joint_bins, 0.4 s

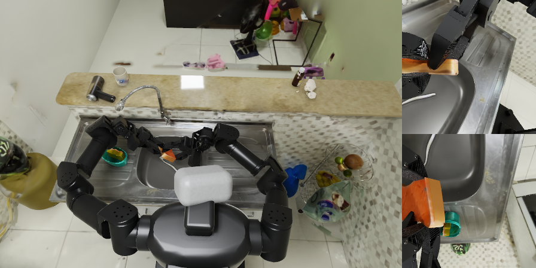R joints -59 -17 59 -83 26 -34 58, 432 176 277, 0 75 -66, 6 65 75, 66. L joints -62 59 -61 -75 17 -51 -77, 449 199 289, -8 -68 -73, -50 66 -56, 16. Camera -172 -10 1349, 57 2 -82, 4 -100 0

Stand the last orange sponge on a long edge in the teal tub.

128 128 128 128 128 128 127 255 128 129 128 126 128 129 129 31
